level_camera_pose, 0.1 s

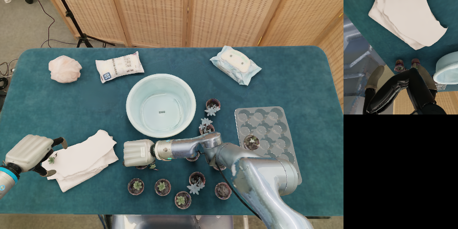R -126 809 146, 2 97 -25, -100 0 -7, 52, tips -20 91 124, -36 133 144, -29 81 87, -42 78 75, -55 82 61. L -360 682 131, 51 85 -15, 28 0 96, 67, tips 33 81 127, 49 137 137, 46 76 89, 53 76 66, 69 76 56. Camera 859, -2 93 37, 100 2 0
R468702287502597475400500493052t500500500i500500500m500500500r500500500l500500500 L410670283551585485528500596067t500500500i500500500m500500500r500500500l500500500

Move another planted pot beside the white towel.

R468698286502597475400500493039 L410670283551585485528501596073
